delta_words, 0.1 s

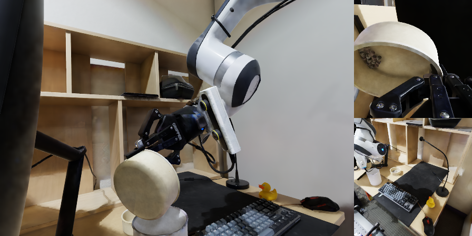R -85 50 321, -77 41 -49, -36 -91 -19, 6. Camera 331, 0 -5 100, 100 5 0

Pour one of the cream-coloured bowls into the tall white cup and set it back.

R right 10 down 2 away 27 tipnear 12 cw 1 tipleft 8 close 6
